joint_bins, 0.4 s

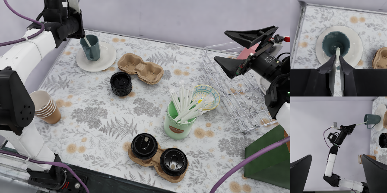R joints 1 92 67 25 -49 91, 430 -146 341, 64 77 0, 0 0 -100, 92. L joints 7 105 91 -17 0 0, 528 377 215, 85 12 -51, 14 -99 0, 6. Camera -31 -23 750, 51 13 -85, 24 -97 0

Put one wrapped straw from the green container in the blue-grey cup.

128 128 128 128 128 128 255 128 128 129 127 128 128 112
